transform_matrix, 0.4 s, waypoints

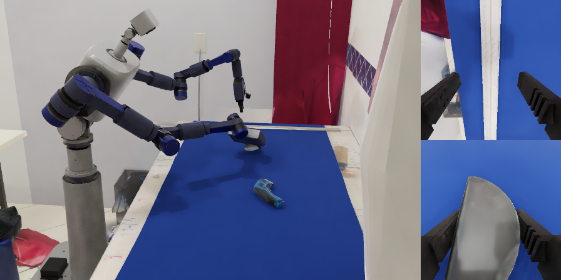R 597 247 32, 30 69 -65, 92 -39 1, 49. L 524 587 105, 14 0 -99, -1 -100 0, 59. Camera 609 -1840 814, -10 93 -34, 99 10 0
right matrix: 0.249 0.919 0.305 0.597 0.604 -0.393 0.694 0.247 0.757 0.012 -0.653 0.032; gripper: 0.049
left matrix: 0.991 -0.007 0.136 0.524 -0.007 -1.000 -0.003 0.587 0.136 0.002 -0.991 0.105; gripper: 0.059

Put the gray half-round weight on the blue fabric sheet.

right matrix: 0.249 0.919 0.304 0.597 0.604 -0.393 0.693 0.247 0.757 0.011 -0.654 0.018; gripper: 0.005
left matrix: 0.991 -0.008 0.136 0.525 -0.008 -1.000 -0.003 0.587 0.136 0.002 -0.991 0.105
